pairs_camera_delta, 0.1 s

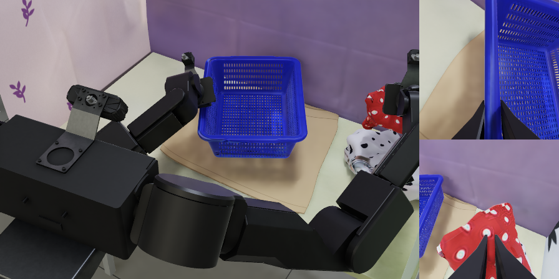R 427 -101 1249, 8 -21 97, 100 6 -7, 9. L -12 -103 1459, 31 13 94, 94 -21 -28, 17. Base. Camera 1027, 0 -75 -66

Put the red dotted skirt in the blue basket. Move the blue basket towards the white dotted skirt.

R: position x=+0 y=+0 z=+0 rotation rx=+0.1 ry=+0.0 rz=+0.0 grip=-8 | L: position x=+11 y=+4 z=-2 rotation rx=+1.6 ry=-0.3 rz=-0.7 grip=-17
